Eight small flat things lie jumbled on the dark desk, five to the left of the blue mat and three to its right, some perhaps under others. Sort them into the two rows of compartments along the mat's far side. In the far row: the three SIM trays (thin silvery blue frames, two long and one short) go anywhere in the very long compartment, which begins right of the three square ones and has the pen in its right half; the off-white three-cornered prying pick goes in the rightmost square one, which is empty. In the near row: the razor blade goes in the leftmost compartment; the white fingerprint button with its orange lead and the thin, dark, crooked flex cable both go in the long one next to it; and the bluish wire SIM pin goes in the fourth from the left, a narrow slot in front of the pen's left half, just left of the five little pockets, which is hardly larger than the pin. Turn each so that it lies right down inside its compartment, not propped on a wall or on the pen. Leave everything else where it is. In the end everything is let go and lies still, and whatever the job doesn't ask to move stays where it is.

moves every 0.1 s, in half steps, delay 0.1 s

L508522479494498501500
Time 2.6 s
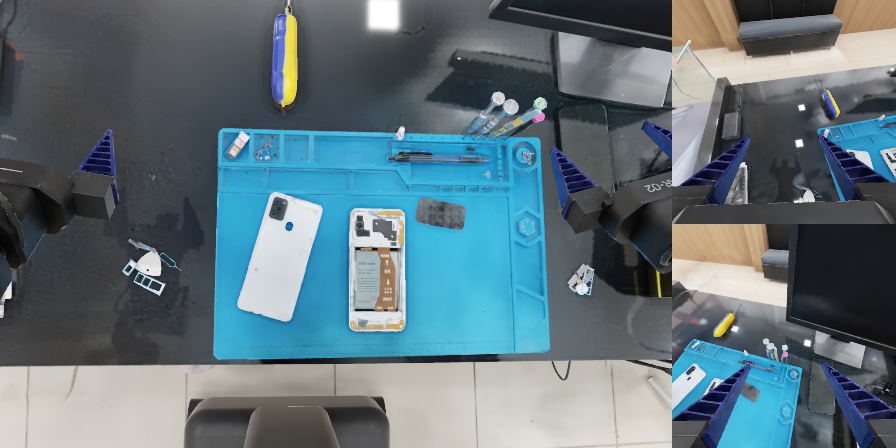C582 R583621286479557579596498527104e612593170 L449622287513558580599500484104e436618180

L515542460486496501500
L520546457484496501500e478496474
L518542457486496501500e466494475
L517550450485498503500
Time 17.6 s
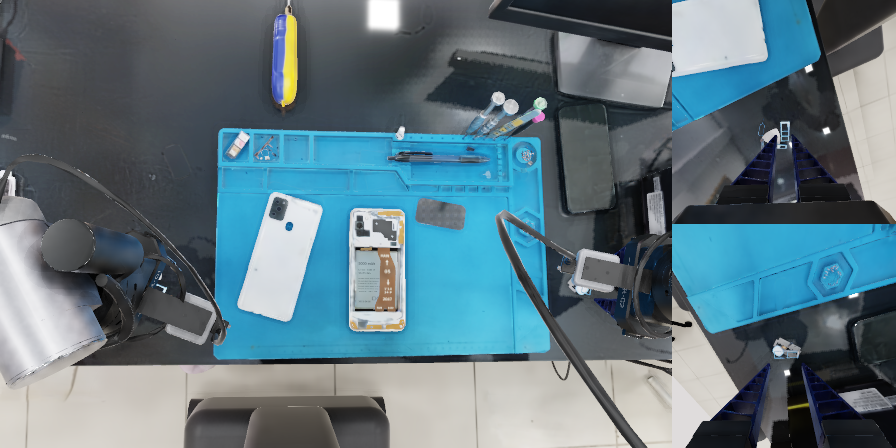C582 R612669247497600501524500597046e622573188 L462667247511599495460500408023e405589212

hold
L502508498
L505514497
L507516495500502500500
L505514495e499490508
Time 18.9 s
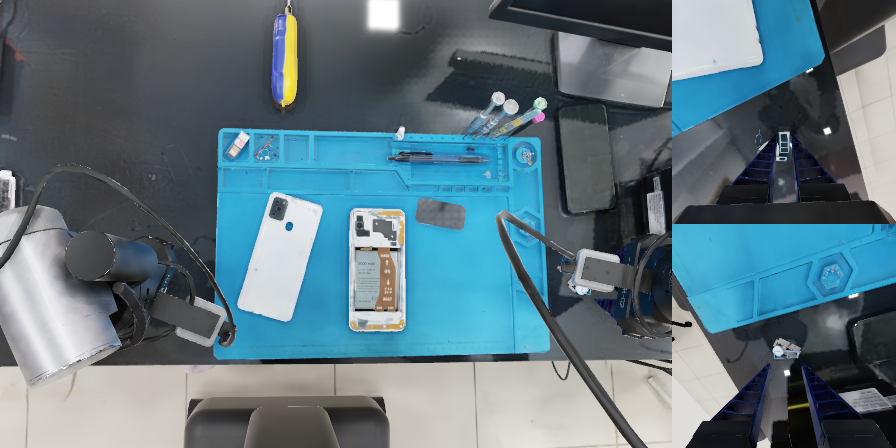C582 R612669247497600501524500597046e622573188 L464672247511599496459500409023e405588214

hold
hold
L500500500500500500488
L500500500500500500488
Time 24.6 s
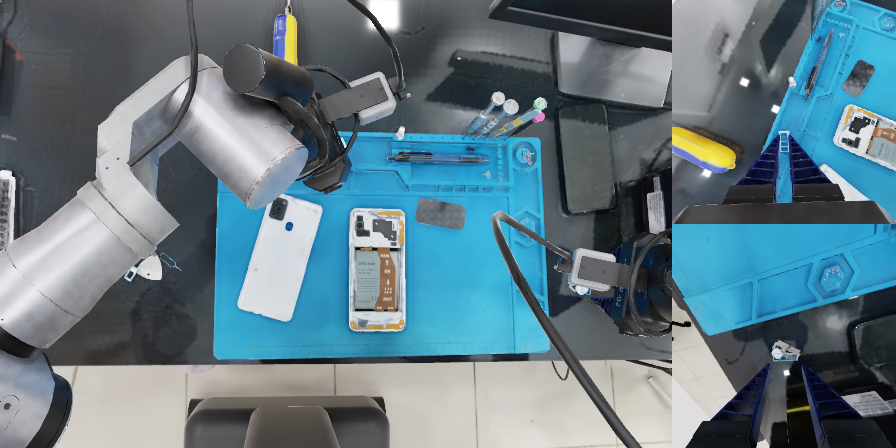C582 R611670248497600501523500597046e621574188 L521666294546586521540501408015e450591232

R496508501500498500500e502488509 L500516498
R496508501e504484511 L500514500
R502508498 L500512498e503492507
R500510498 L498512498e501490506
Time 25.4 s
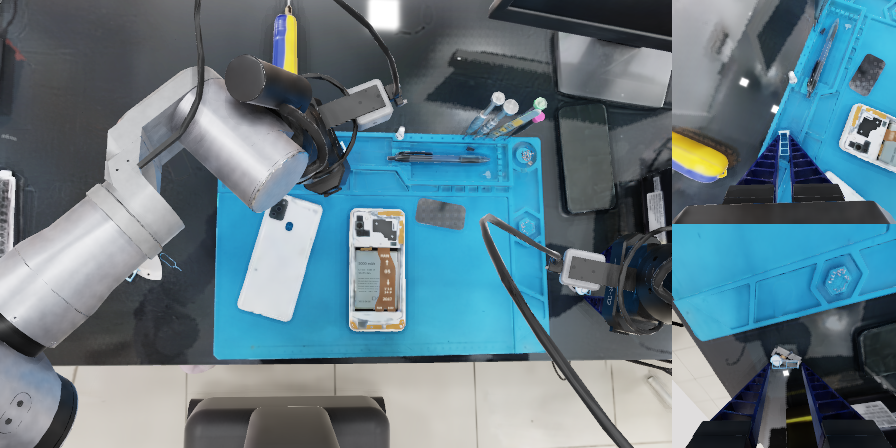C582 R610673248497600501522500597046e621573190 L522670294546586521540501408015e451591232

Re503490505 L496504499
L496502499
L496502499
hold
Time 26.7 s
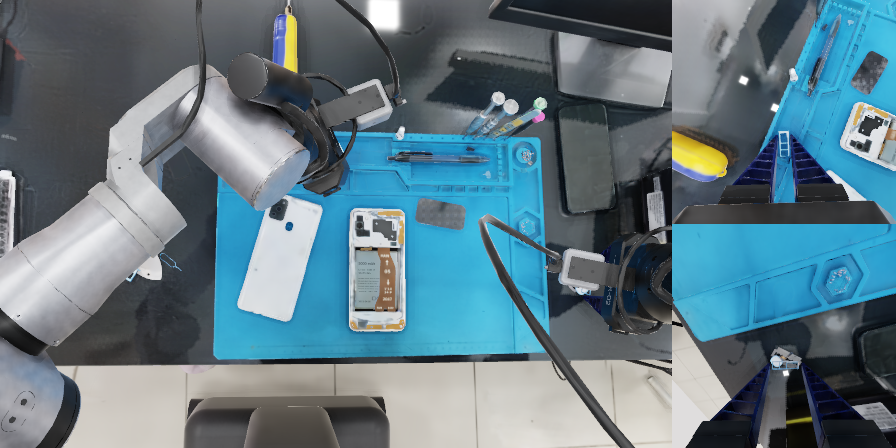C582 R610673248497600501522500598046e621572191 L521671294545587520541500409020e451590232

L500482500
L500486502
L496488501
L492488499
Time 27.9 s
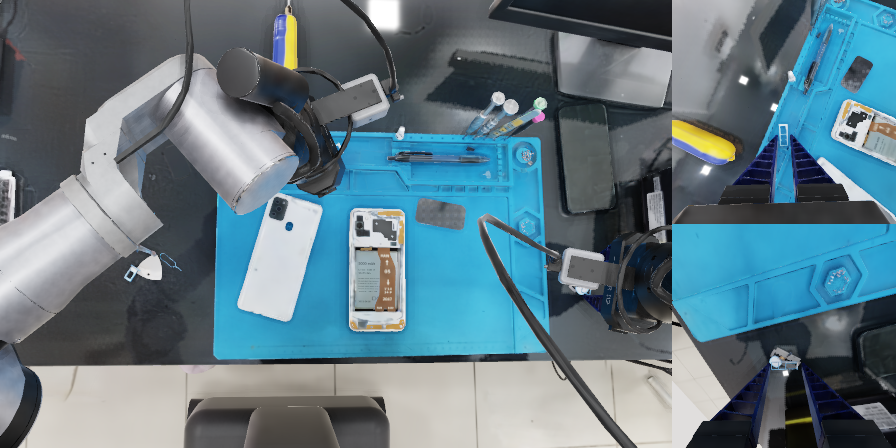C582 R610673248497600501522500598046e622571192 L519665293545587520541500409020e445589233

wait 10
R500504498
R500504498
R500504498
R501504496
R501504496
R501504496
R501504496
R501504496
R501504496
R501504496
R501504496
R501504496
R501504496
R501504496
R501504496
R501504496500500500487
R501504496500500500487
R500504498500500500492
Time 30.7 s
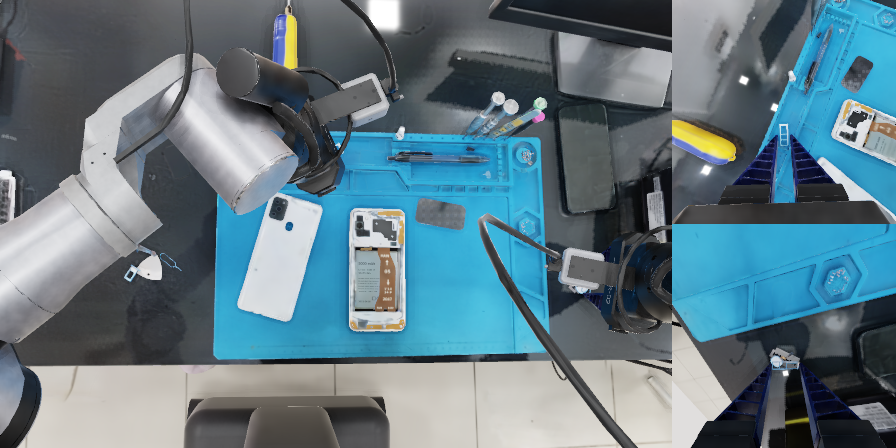C582 R610673248497600501522500598037e622571192 L519665293545587520541500409020e445589233

R498504498
R498504498
R500504498
R498498498500498500506
R498490498
R500476498
R502464500
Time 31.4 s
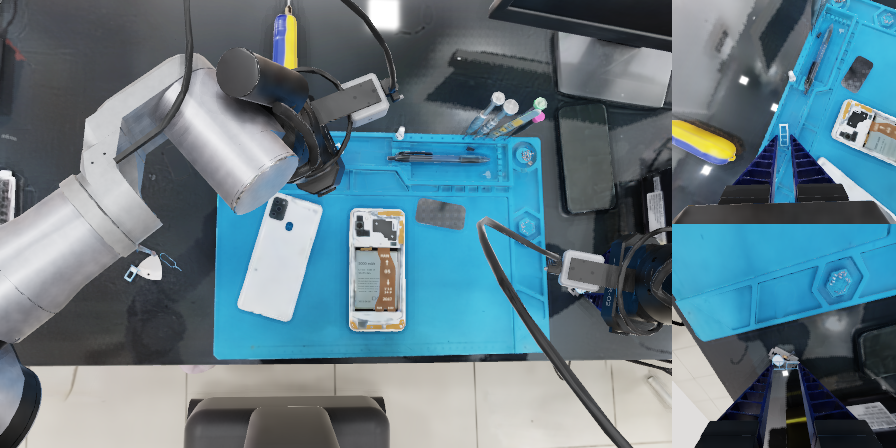C582 R610671247497600501521500598037e622570191 L519665293545587520541500409020e445589233

R502476502
R500492502
hold
hold
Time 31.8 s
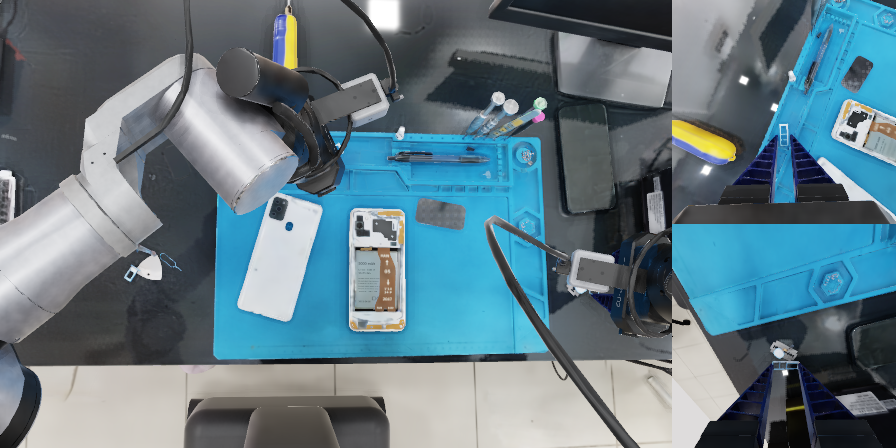C582 R610668248497600501521500598037e623567191 L519665293545587520541500409020e445589233

hold
hold
hold
hold
hold
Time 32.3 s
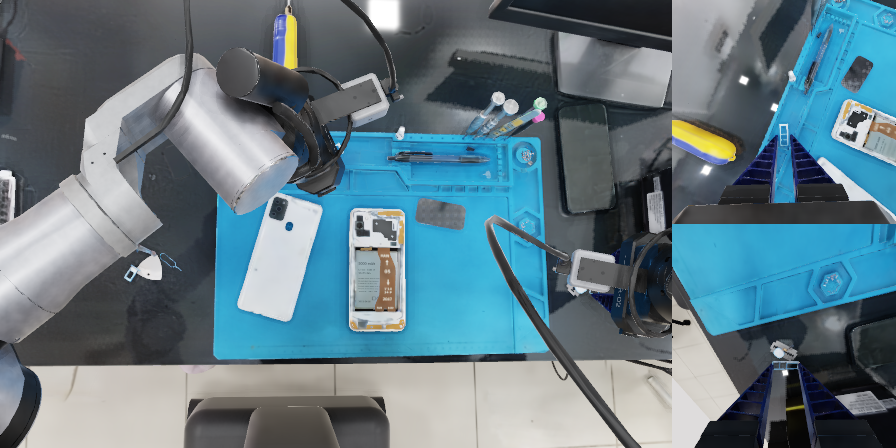C582 R610668248497600501521500598037e623567192 L519665293545587520541500409020e444589233

R479480513500508502500 L480490486500496500500
R459462525501514504500 L462482475500492500500
R467472523502506502500 L471492479
R463490524502508502500 L474498475500494500500
R446498531501514504500 L455502467500488500500
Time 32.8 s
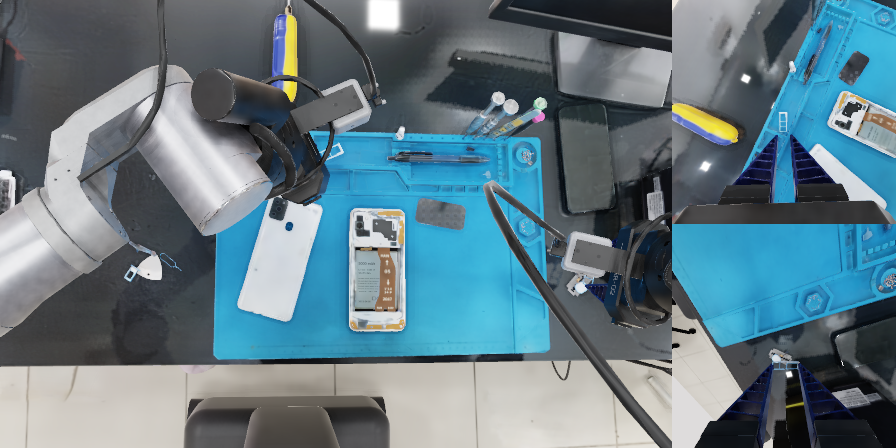C582 R603663252496600502530500595037e622568195 L513662290544587524546501411020e435590231

R436498537501516506500 L444506459500488500500
R461498523501510504500 L469502472500492500500
R461498525502510502500 L468500474498492500500
R448500531502516502500 L455500469498488500500
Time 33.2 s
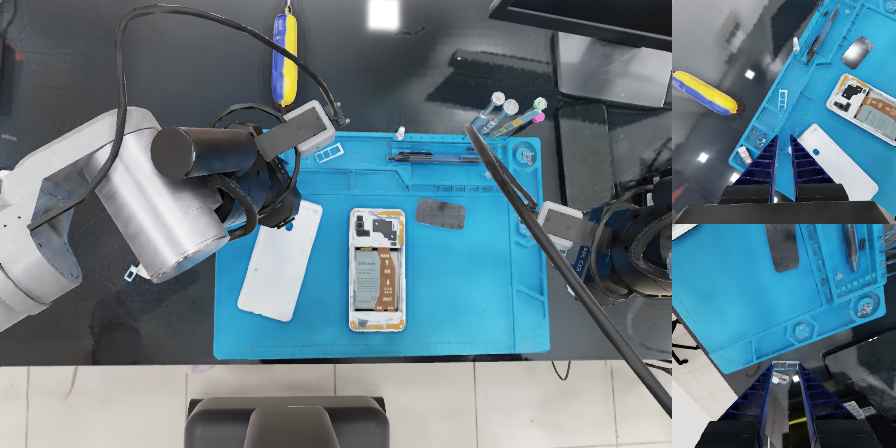C582 R593663258493600503540500592037e618572200 L504662283542587527553500415020e425592225

R436500537503516505500 L444504463500486500500
R463500524502510502500 L468500474500492500500
R459500523501510504500 L468500474500492500500
R450502531501514504500 L456498472500486500500e463512459
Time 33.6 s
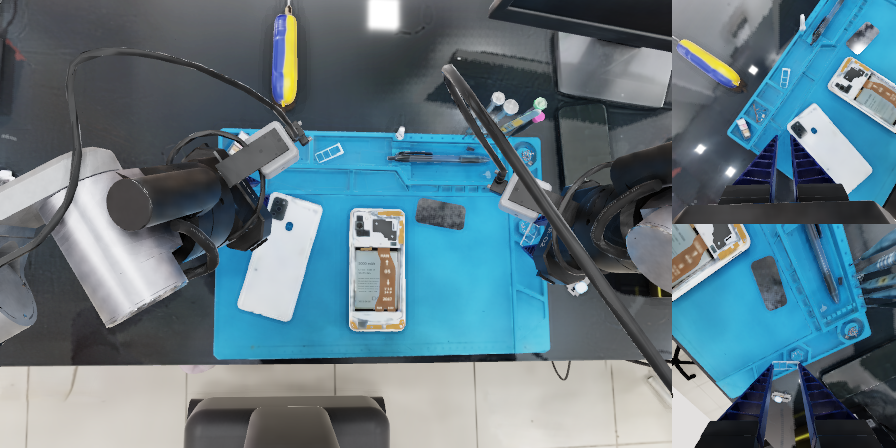C582 R582662264490599506549499587037e613577206 L495662278540587531560501420020e416593219

R436500537501514504500 L444504463498486500500e456512451
R461500523502510502500 L466500475498490498500
R461500523502510502500 L465500477500490500500
R450502531502516502500 L456498472500488500500
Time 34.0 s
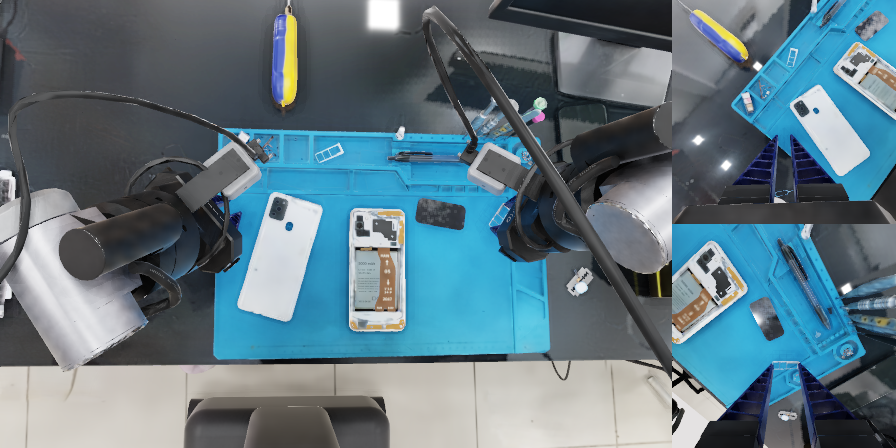C582 R572663270489599508557499582037e607580211 L486662272537587534566500425020e409594212

R436500537503516505500 L444502463500486500500
R462502521502510502500 L466500475500490500500
R462502521502510502500 L468502474498490500500
R450504531502516502500 L454500471500488500500
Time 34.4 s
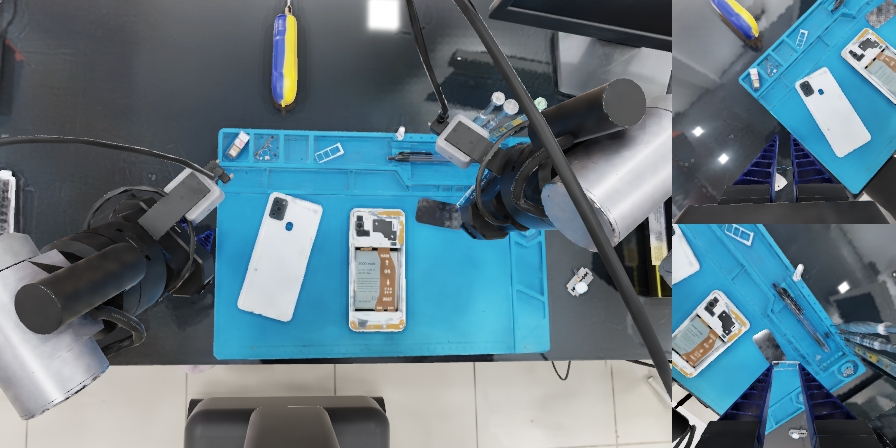C582 R562663277487599512565499576037e601583217 L477662266534587536573500431020e402593204

R437502535501516504500 L443504465500486500500
R462502521502510502500 L465502477500490500500
R463504524502510500500 L465504477500490500500
R450506531502516502500 L454504471500488500500
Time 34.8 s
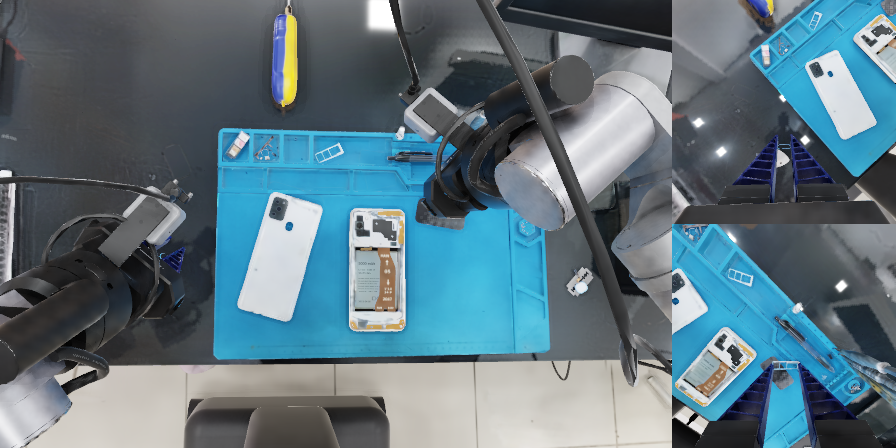C582 R552663283487598515573499569037e593585222 L468663261531587539578501437020e396590196

R439504534503514505500 L449506466498488500500
R461504523504510503500 L465502477500490500500
R470508517502510500500 L473506483500492500500e490500464
R472512517502510500500 L477510484500492500500e494500466
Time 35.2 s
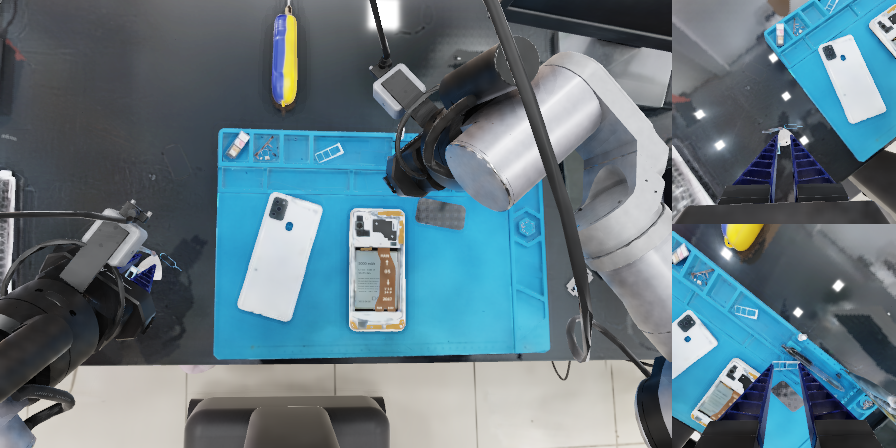C582 R542664288486597518579499562037e585587225 L460664255528587541582500443020e392587189

R473510515502506502500 L478510486500492500500
R482510511500506500500 L482508487
R484508509 L483506491500496500500
R484506507500504500500 L487504494
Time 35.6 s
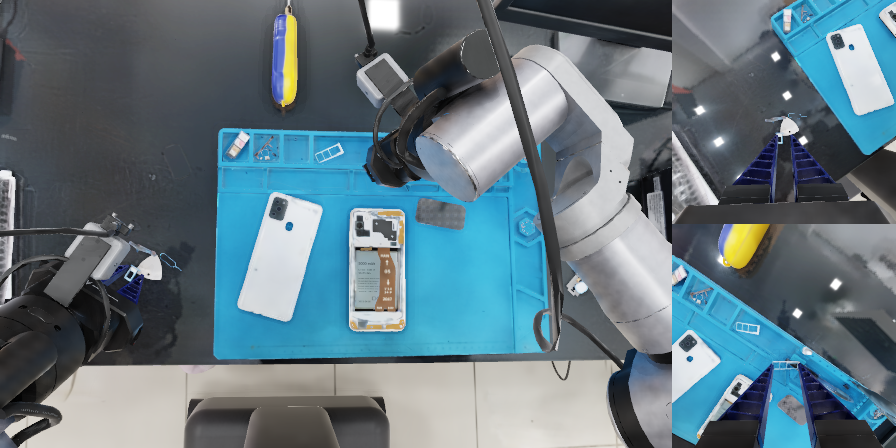C582 R537666291486597519581500559037e580587227 L456666252526587542584500446020e390587185

R491506506 L489504496500496500500
R491506504500502500500 L489504496
R491504504502502500500 L491504494
R489504504502504502500 L491502496500496500500
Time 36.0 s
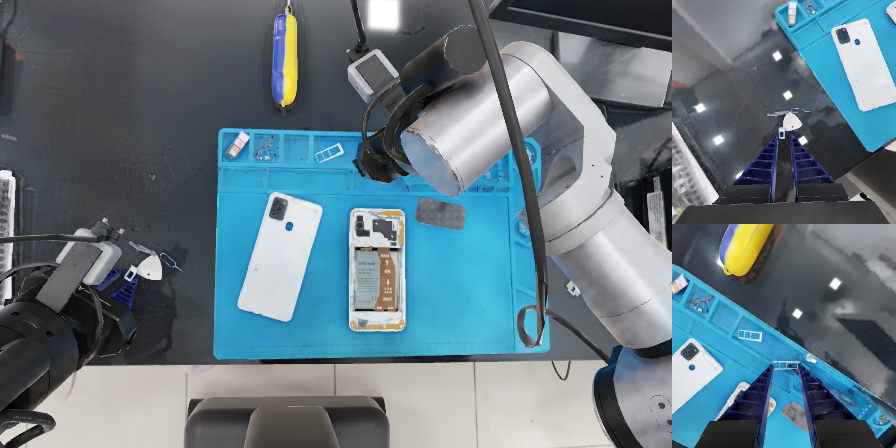C582 R536666292487597521583499556037e578587228 L454667251526587542585500447020e390586183

R489506502 L491502496
R496504501 L494502499
hold
hold
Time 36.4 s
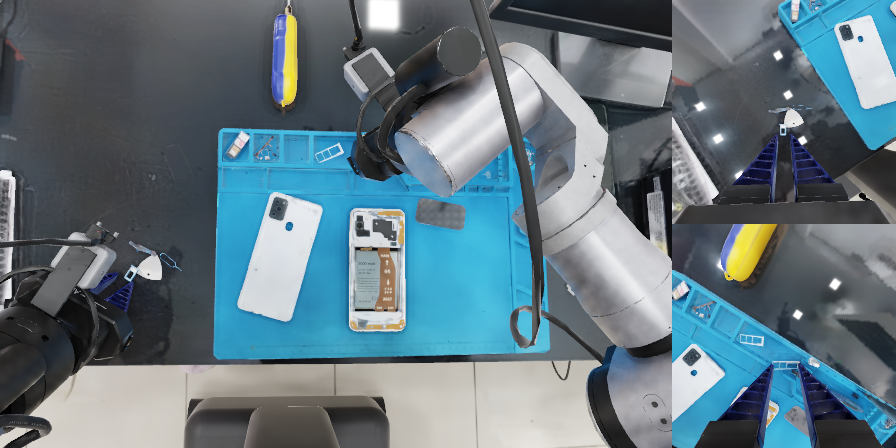C582 R534667293486597521583500556037e577588228 L454667251525587542586500448020e389586182

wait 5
R500506500 L502508502
R500512500 L501514504
R500514498 L502514502500504500500
R503514496 L502512502
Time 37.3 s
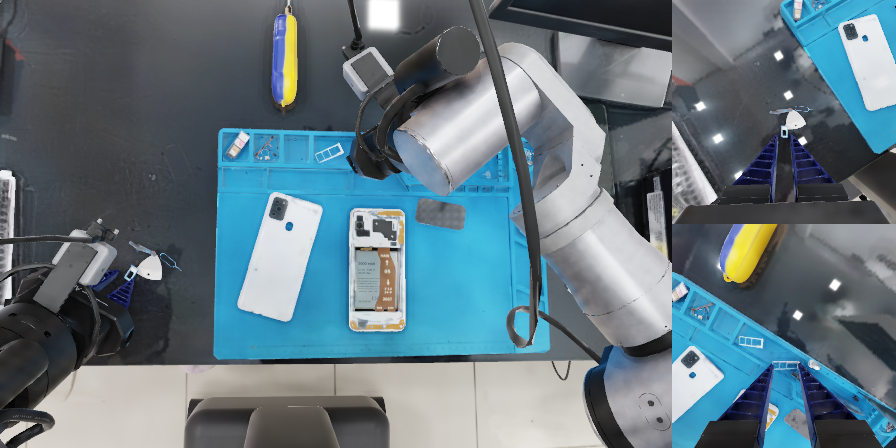C582 R534668293486597521583500555037e577588228 L454669252526587543586500448020e390587182

R503512496 L502512502
R503510496 L504510503
R501512496 L502510500
R501514496 L502510500
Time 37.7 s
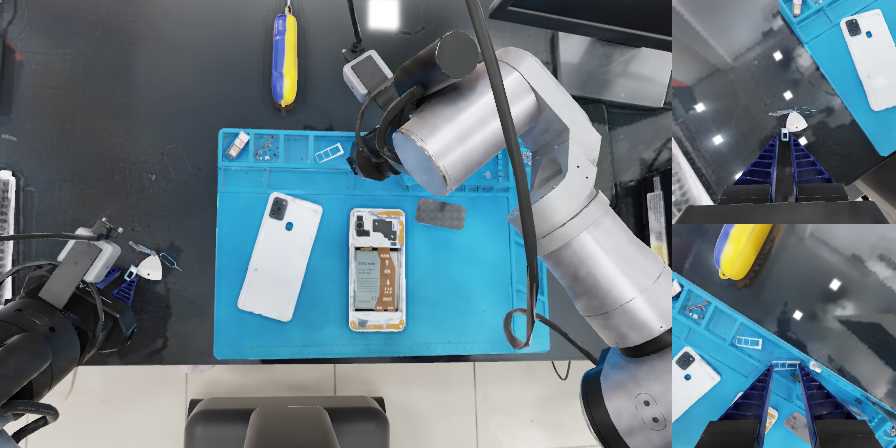C582 R534670293486597521583500555037e576588228 L454671252526587543585500448020e391588182

R501510496 L502508498
R503506496
R500504498
R500504498
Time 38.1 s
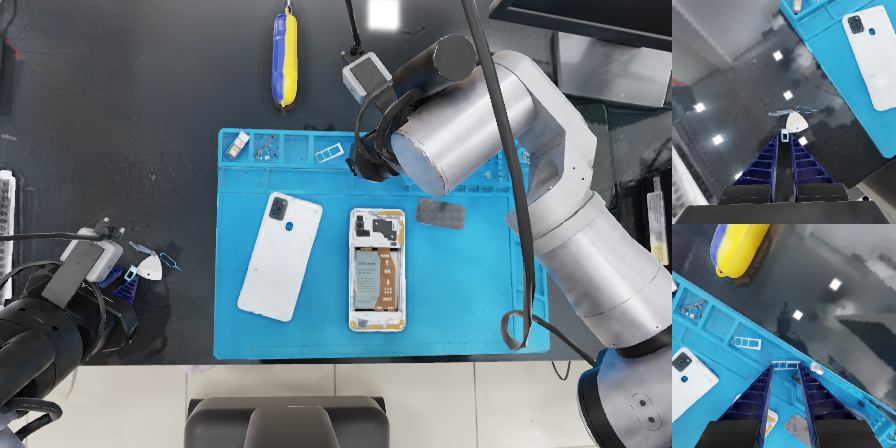C582 R534671293486597521583500555037e576589228 L454672252526587543585500448020e391588182

hold
hold
R500502498500500498514 L500500498500502500489
R500500498500500498505 L500500498500502500489
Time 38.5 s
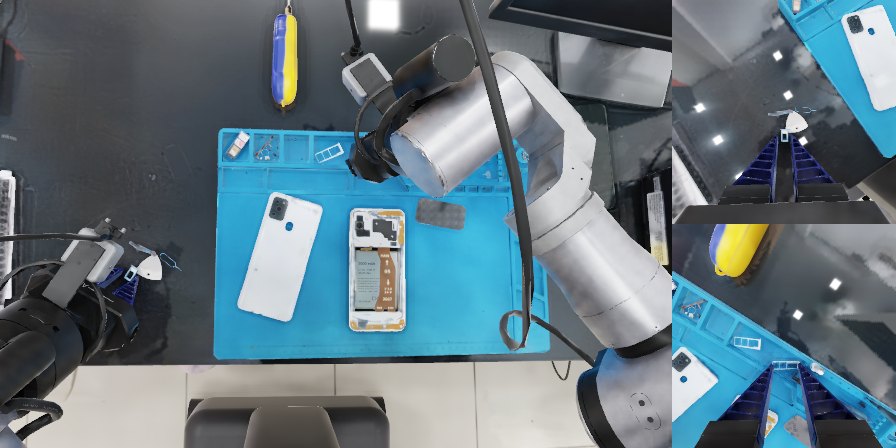C582 R535671293487597521583499555042e576589228 L454672252526587542585500447014e391588183

L498500500500500500495
hold
hold
hold
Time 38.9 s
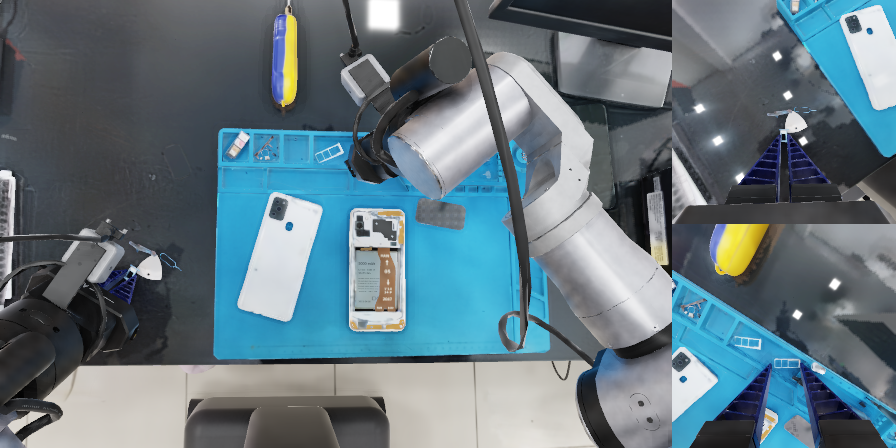C582 R534671293487597521583499556042e576589228 L454672252526587542585500447012e391588183

hold
R502490500 L498494500
R502482500 L498486500
R505470495 L500474502
R508464487 L500466500
R506478491 L502476502
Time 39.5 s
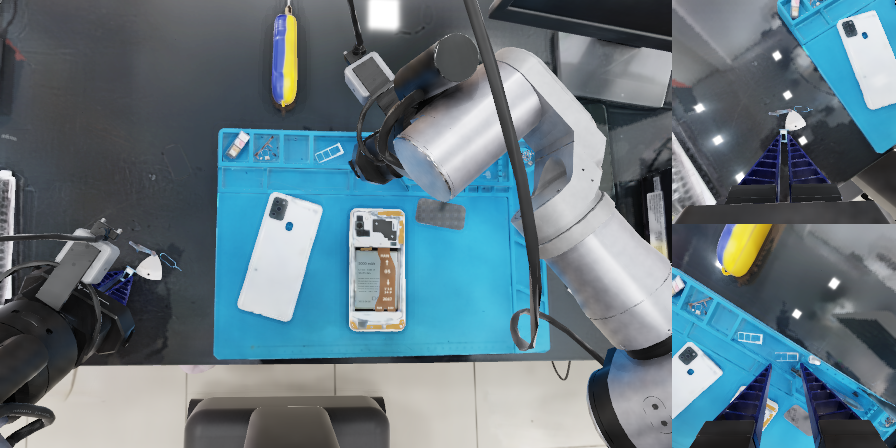C582 R536666291487597521583499555042e578588228 L454668252526587542585500447012e390586183

R500494498 L502492502
L502498502
hold
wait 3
R525494484498500500483 L520484512
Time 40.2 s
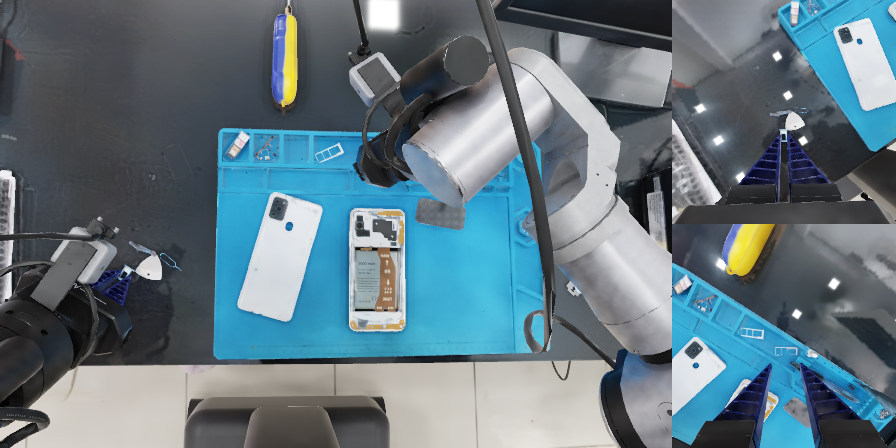C582 R536665291487597521583499556042e582588226 L454667252526587542585500447012e390586184

R548490468498500500483 L540470524
R537494478500500500492 L533476518
R531498475 L537492519500504500500
R547498468 L550502525
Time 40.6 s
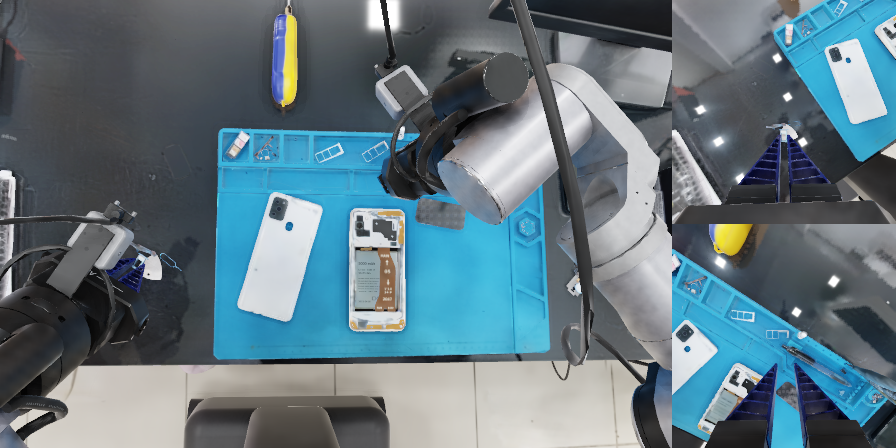C582 R544664285487597520583500556025e589588222 L461663256526587542585500447012e393590189

R562500461498502500500 L563498536
R531500475 L535500521
R533500477 L537500521
R547498468498500500500 L550504527500502502500
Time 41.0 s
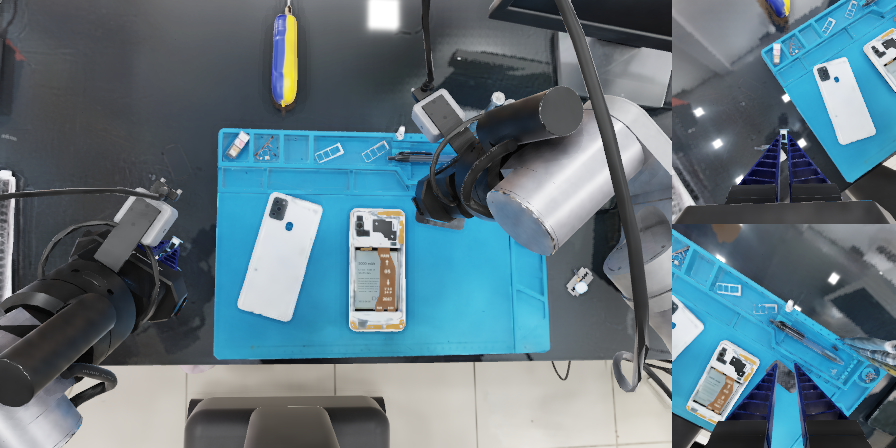C582 R554664279487597520583500555025e598587216 L471663262526587542584500446012e401596197

R562500462 L563500534
R533500477 L535502521
R535500476 L535502521
R547498468500500500500 L548504529500502500500
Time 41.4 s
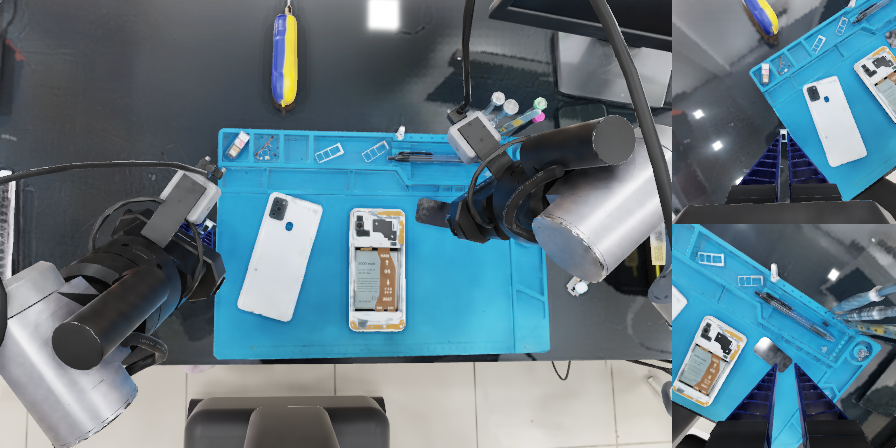C582 R563664273487597519584500555025e605585209 L481663267526587542584501446012e410600204

R562500461 L563500534
R531500477 L533502520e539514519
R535500478498500498500 L535502521e541512518
R546500470 L547504531500502502500
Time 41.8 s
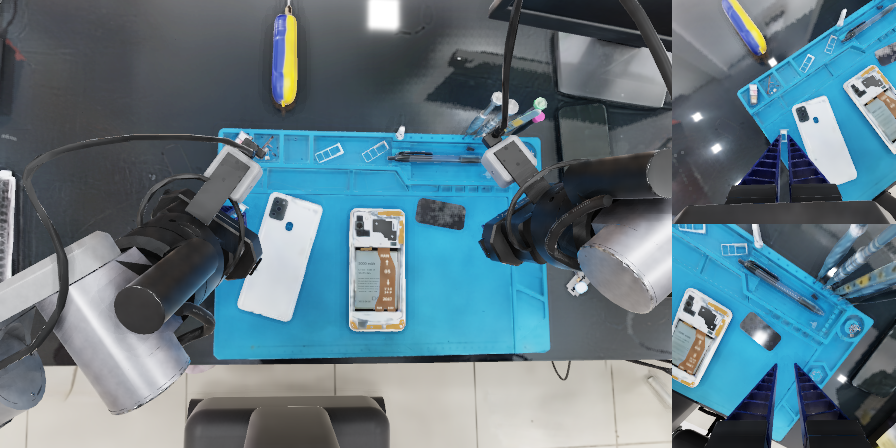C582 R573664267488598518584500554025e612582202 L490663273527587542583500445012e419602210

R562502461 L563500536
R533500476 L533502520
R535500476 L533502520
R546500470498500500500 L548506529
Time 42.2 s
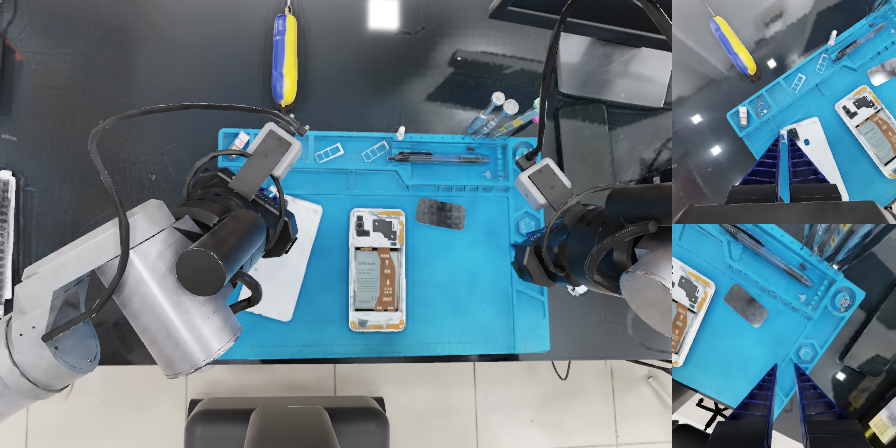C582 R582664261488598518584500554025e617578195 L500663278528587541583500444012e429603216

R562502461e522480457 L563502534500504500500
R535500478e511492472 L535504521
R535504476 L535504523
R546504470 L548508529
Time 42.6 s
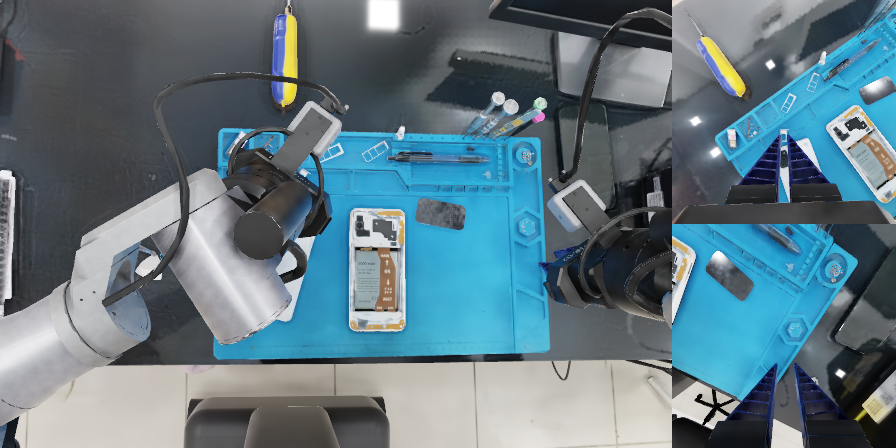C582 R592664255489598517584500554025e621574189 L510663284528587541582500443012e438602221

R555506463498502498500 L555504530
R537504476 L533506520
R528506483 L525510517500502502500
R527508485 L525514517
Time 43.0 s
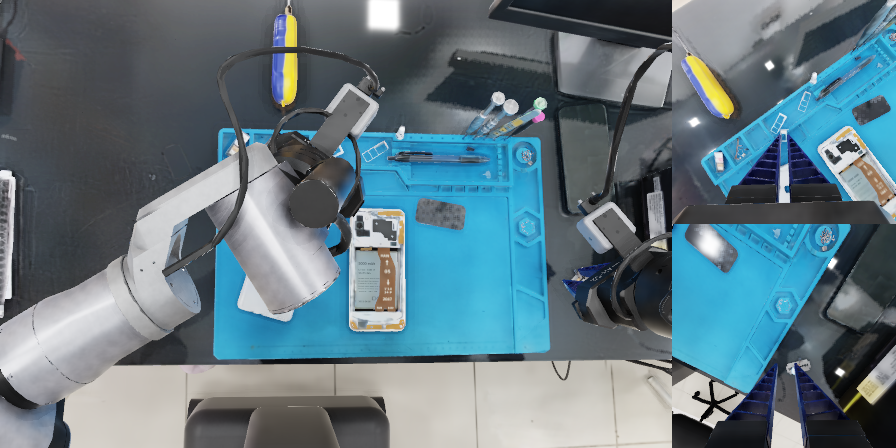C582 R601665249490598516584500554025e624570183 L519664289529587541582500442012e447600224

R526510482 L524512515
R521508487 L516510511e513480519
R516506491498502500500 L513508508e507478520
R514504492 L506506511
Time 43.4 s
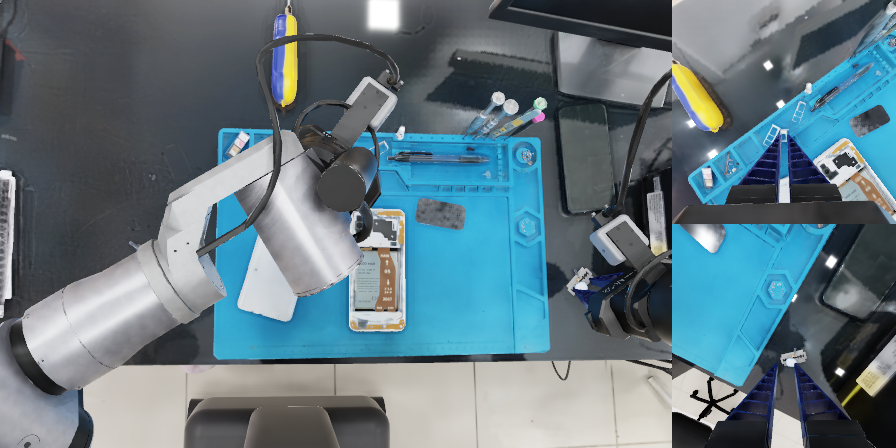C582 R605667246490598516585500553025e624569181 L524666291529587540582500442012e452597227

R511504494 L507506507
R511504494 L509506504502502500500
R511504496 L509506504
R511504494 L509506506e505482515
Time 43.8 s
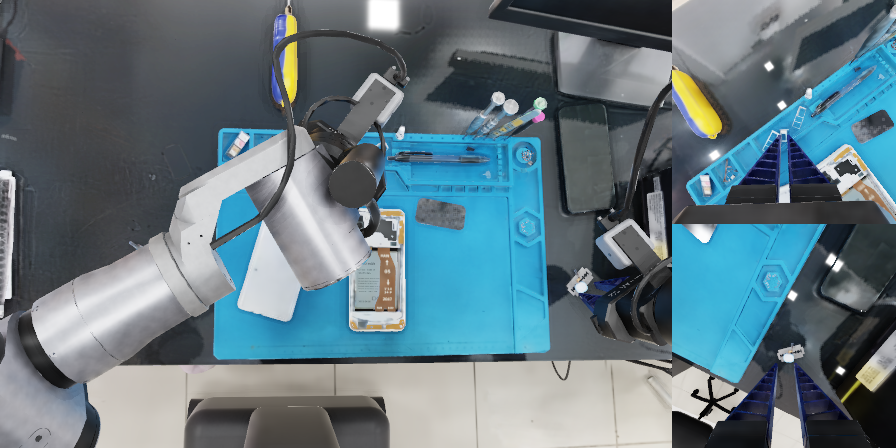C582 R607668245490598515585500553025e625568180 L525667292529587541581500442012e454595228

R509504496 L507504505e505478517
R504502499 L499500508
L498502502
hold
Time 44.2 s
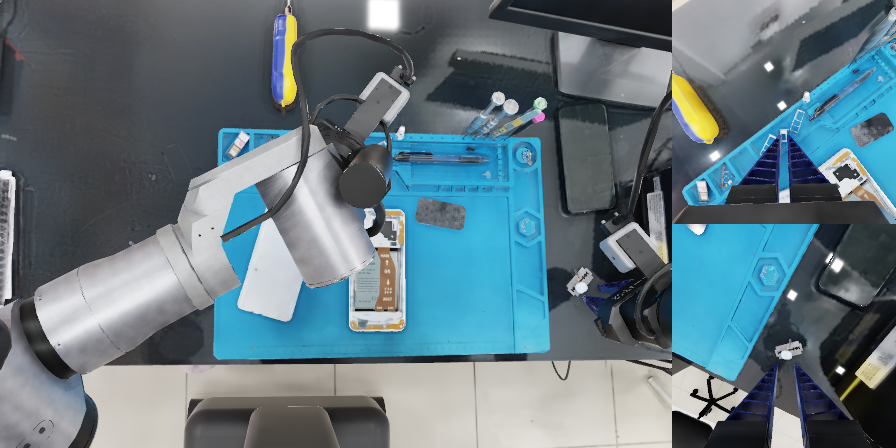C582 R608668244490598515585500553025e625568180 L527667293529587541581501442012e455593230

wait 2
R499508504 L498506502
R499516506 L498510502
R497518504 L498510500
R497514504 L500508498
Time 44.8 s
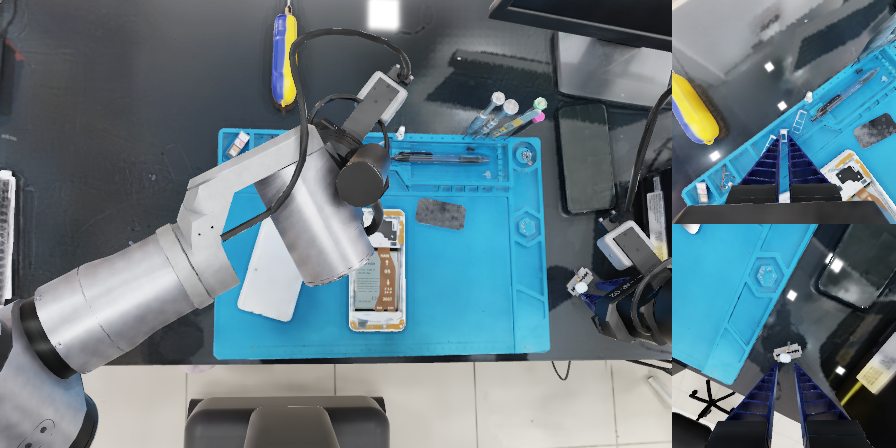C582 R608671245491598516585500553025e624570180 L526668293529587541581501442012e455593230

R497512504 L500508498e501488508
R498510502 L502510498e500488510
R498510500 L497508504
R498510500 L498510500
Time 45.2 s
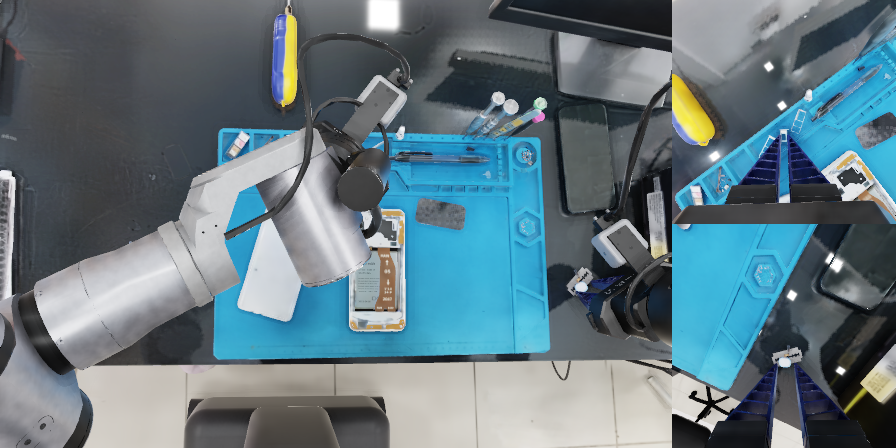C582 R608672245491598516585500553025e623572181 L526670293529587541581501442012e455592231

R498506500 L502508498
R498504500 L500506498
R498504498
R498504498
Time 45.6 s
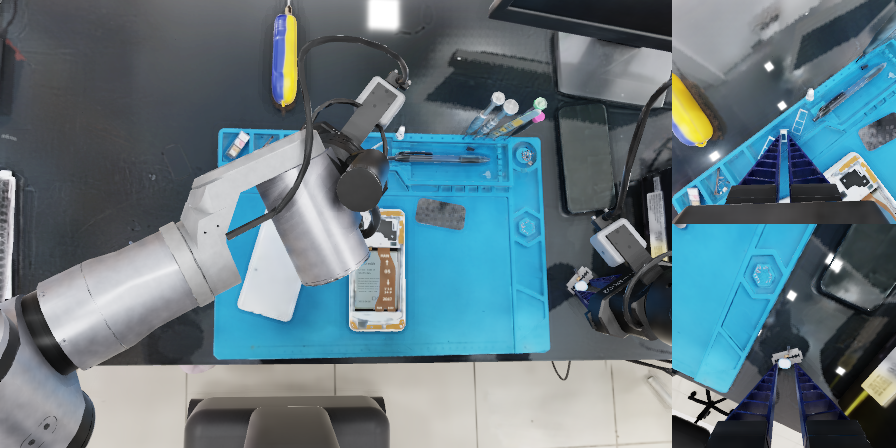C582 R608673246491598516585500553025e623572181 L526671293529587541581501442012e455592231

R498504498
R498504498
R499504496
R499504496
R499504496
R499504496
R499504496
R499504496
R499504496
R499504496
R499504496498502500487 L500500500498502500505
R499504496498502500487 L500500500498502500505
R499504496498500500492
R499504494
